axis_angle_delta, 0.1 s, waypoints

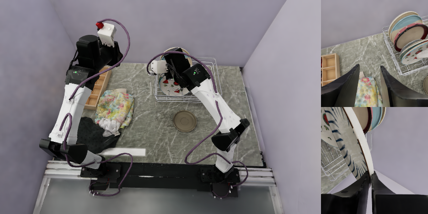R 422 -78 365, 79 9 -61, 61 2 79, 7. L 429 207 423, 91 -29 -31, -30 -95 1, 36. Camera -126 11 985, 47 0 -88, 3 -100 2

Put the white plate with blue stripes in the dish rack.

right position: 0.5 0.5 -3.0; rotation: -0.20 0.98 0.03 0.7; gripper: 0.0
left position: 0.0 0.0 0.1; rotation: -0.34 -0.54 0.77 0.4; gripper: 3.6
